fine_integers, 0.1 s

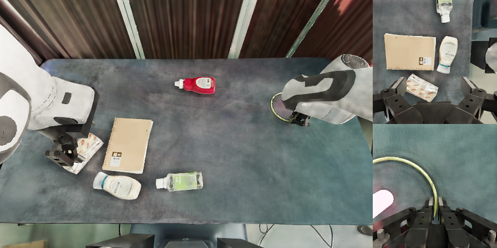R 545 -417 28, 0 0 -100, -100 0 0, 6. L 326 248 296, -2 -1 -100, -100 0 2, 85. Camera 168 -5 749, 43 2 -90, 4 -100 0
54455,-41709,2776,22248,-22180,22,567,32573,24805,29586,22071,-22015,-154,8495

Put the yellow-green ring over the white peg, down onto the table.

54781,-41864,2370,22255,-22164,79,0,32571,24806,29584,22071,-22014,-155,8494
